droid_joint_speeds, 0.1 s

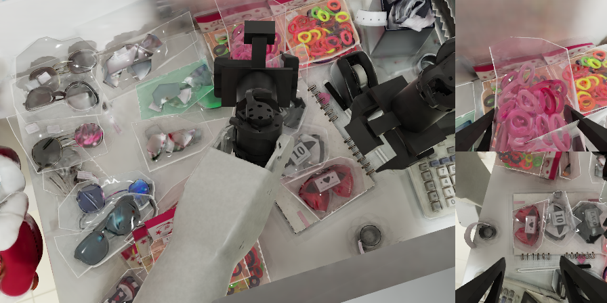R joints -51 -74 84 124 -15 -23 51, 338 -182 128, -11 45 -89, 97 24 0, 66. L joints 5 10 -42 -99 29 38 -32, 540 -83 52, 76 -24 -61, -31 -95 0, 78. Camera 163 75 982, 25 -8 -96, -29 -96 0

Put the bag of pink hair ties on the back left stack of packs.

[0.00, 0.00, 0.00, 0.00, 0.00, 0.00, 0.00, 0.25, -0.01, 0.02, 0.00, -0.01, 0.00, -0.01, 0.01, 0.20]
